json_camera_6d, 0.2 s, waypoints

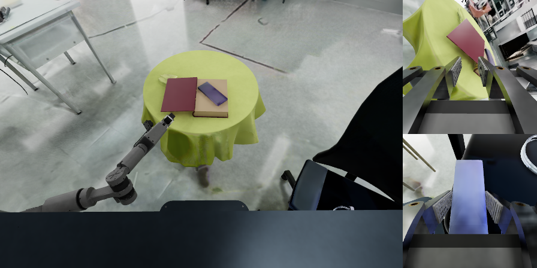R 432 433 766, 26 -12 96, 93 30 -21, 56. L -133 -60 707, 27 -53 81, 64 -52 -56, 30. Base. Camera 656, -2 -52 -85
{"right": {"position": [0.432, 0.433, 0.766], "rotation": [0.264, -0.945, -0.193, 0.930, 0.303, -0.210], "gripper": 0.056}, "left": {"position": [-0.133, -0.060, 0.707], "rotation": [-0.717, -0.668, -0.199, 0.643, -0.524, -0.558], "gripper": 0.030}, "base": [0.000, 0.000, 0.000]}

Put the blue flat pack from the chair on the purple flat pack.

{"right": {"position": [0.430, 0.430, 0.764], "rotation": [0.274, -0.943, -0.189, 0.929, 0.310, -0.204], "gripper": 0.015}, "left": {"position": [-0.133, -0.060, 0.707], "rotation": [-0.717, -0.668, -0.200, 0.643, -0.523, -0.559], "gripper": 0.032}, "base": [0.000, 0.000, 0.001]}
